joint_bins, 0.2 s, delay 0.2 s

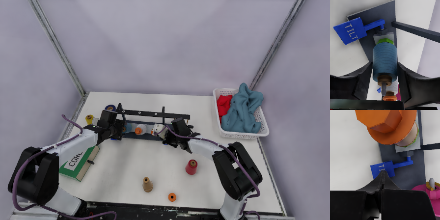R joints 31 105 60 -2 -18 -43, 371 -49 46, 40 60 -69, 92 -25 31, 0. L joints -16 92 56 -15 -12 -91, 404 194 92, 64 4 -76, 76 -20 62, 52. Camera -73 -54 849, 63 3 -77, 5 -100 0

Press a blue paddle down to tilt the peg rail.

128 128 128 128 128 128 0 128 128 128 128 128 128 187
